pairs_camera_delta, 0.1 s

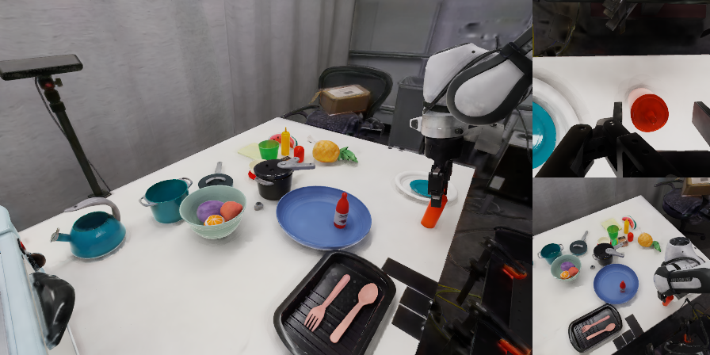R 435 53 659, 19 91 37, -65 40 -65, 66. Camera 496, -2 -85 -53

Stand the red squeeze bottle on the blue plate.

position x=+3 y=+18 z=+17 rotation rx=+0.8 ry=+0.1 rz=-0.7 grip=-1
